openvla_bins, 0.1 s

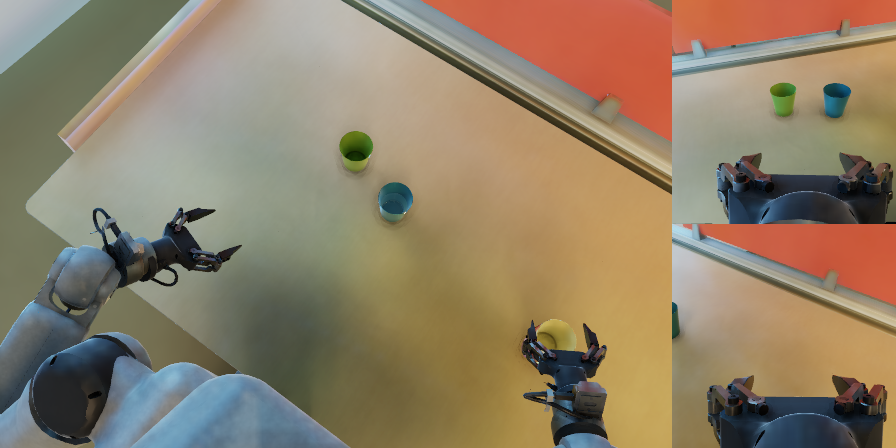R 400 181 1104, 15 -53 84, 99 4 -16, 89. L -209 9 1161, 65 -29 70, 61 75 -26, 89. Camera 1322, 0 -33 -94

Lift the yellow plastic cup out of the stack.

128 132 130 128 127 137 255 128 128 128 128 128 128 255
